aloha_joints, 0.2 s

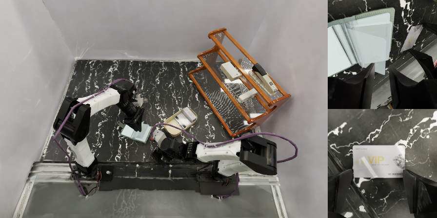R joints 74 74 24 2 12 13, 106 -35 19, 38 58 -72, 84 -55 0, 85. L joints -27 104 69 -55 32 -6, 215 91 65, -22 -48 -85, -28 -80 53, 22. Camera -179 -40 931, 51 0 -86, 1 -100 1
[-0.468, 1.808, 1.207, -0.955, 0.554, -0.110, 0.24, 1.290, 1.285, 0.421, 0.037, 0.204, 0.223, 0.92]

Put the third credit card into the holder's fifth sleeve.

[-0.502, 1.822, 1.208, -0.899, 0.551, -0.162, 0.24, 1.288, 1.283, 0.428, 0.064, 0.203, 0.221, 0.88]
